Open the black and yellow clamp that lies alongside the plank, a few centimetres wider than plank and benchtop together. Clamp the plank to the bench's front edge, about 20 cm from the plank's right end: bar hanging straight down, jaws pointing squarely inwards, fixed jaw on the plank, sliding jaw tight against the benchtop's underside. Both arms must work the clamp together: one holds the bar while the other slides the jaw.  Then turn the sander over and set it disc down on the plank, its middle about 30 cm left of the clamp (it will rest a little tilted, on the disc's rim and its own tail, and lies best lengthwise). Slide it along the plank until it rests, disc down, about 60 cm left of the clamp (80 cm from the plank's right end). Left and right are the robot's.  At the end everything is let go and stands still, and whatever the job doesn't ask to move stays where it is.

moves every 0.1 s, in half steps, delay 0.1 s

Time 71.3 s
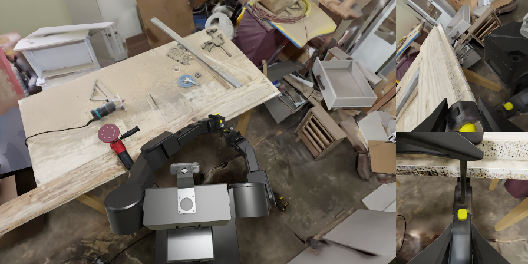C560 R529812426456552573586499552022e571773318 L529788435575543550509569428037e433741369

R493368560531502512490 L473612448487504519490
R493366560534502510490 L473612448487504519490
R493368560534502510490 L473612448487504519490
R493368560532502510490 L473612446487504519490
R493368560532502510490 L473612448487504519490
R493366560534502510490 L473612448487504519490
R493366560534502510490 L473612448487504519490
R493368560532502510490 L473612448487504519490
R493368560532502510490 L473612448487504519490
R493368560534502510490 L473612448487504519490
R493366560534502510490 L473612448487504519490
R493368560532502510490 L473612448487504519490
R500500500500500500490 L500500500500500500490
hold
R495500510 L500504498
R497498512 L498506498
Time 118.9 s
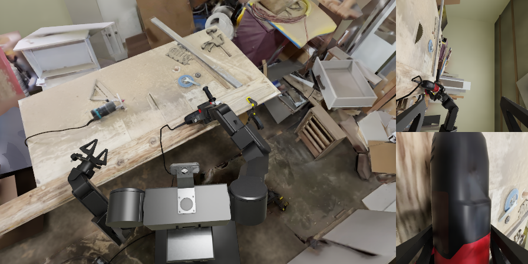C560 R493781443461578549461438568064e563742367 L377739374540499592485401505090e397778279

R422492458500488508490
R417496451502490508490
R411500443500490506490
R403502437498488506490
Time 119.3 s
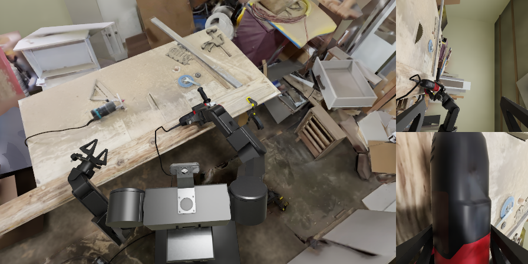C560 R485780440460577549460437567064e558744368 L377739374540499592485401505090e397778279

R397498436500486508490
R397492438500486508490
R401492436500488508490
R403494437500488508490
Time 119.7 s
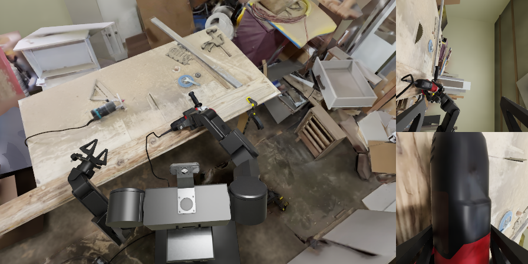C560 R472781433459578548458437566064e550749367 L377739374540499592485401505090e397778279

R403498435500488508490
R402498432500486506490
R402496430498486508490
R400494430500486508490
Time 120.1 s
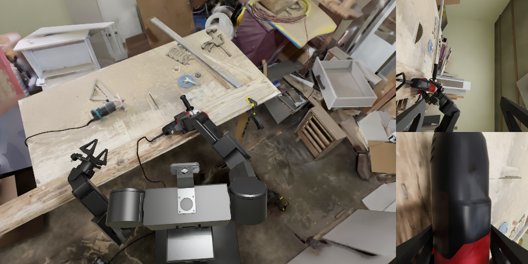C560 R460781427458578547457437565064e541753365 L377739374540499592485401505090e397778279

R398494428500486508490
R398494426498486506490
R398494424498486506490e442512491
R402496426498486506490e448508493
